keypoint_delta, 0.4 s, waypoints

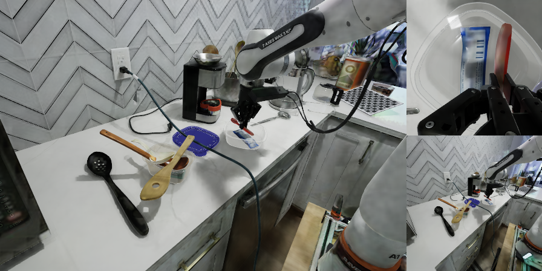R 187 417 767, 1 100 -1, -88 0 -48, 13. Camera 496, 4 52 85, 100 -7 0

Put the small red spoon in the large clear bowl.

R497528505487499494510499506
